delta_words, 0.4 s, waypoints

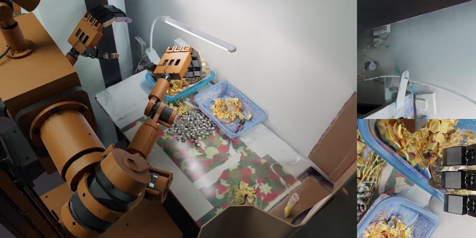R -8 952 1025, 14 99 -6, -95 12 -30, 54, tips -130 -51 134, -153 -111 133, -131 -140 130, -109 -166 117. L -291 885 1194, 46 82 35, 1 -39 92, 121, tips -132 38 143, -217 178 106, -192 209 104, -161 233 94. Camera 1049, 0 76 65, 100 0 0

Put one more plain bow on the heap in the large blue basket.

R up 5 tipaway 0 open 1i499499500m498499500r499499500 L left 1 down 1 away 2 tipaway 0t500499500i501500501m501499501r501499501
